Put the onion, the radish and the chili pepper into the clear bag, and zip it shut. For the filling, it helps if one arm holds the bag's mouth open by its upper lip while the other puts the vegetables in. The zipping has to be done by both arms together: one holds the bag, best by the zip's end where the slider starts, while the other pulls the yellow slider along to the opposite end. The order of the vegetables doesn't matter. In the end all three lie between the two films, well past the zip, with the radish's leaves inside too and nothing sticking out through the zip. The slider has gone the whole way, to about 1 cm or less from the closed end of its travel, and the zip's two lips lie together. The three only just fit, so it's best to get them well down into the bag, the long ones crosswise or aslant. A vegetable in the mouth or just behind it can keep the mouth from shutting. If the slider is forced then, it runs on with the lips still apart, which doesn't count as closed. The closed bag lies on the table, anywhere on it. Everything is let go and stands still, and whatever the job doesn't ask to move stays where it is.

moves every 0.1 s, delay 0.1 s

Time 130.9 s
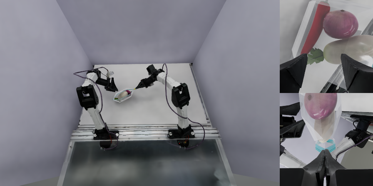C560 R485697375423562485545537418002 L439708381576564510564429471057

R499501498 L505456484519511525486
R498502498 L502461483518510526492
R498502498 L501470482517509527489
R498502498 L501476483516509527493
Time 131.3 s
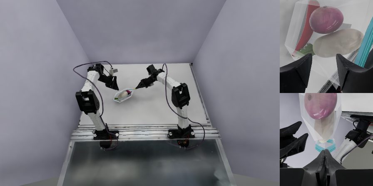C560 R485697375423562485545537418002 L444695377565575512570447452042

R499501498 L501478483516509528489
R498502498 L500478483517508528493
R498502498 L500478483518508528490
R498501498 L499479484519507527494
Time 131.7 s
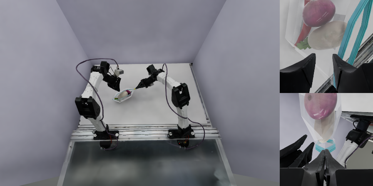C560 R485697375423562485545537418002 L449688371549586515572470437030

R498501498 L498483484519506527492
R498501498 L497488484518506527500
R498501498 L497493485518505527495
R498501497 L497495487519504526500
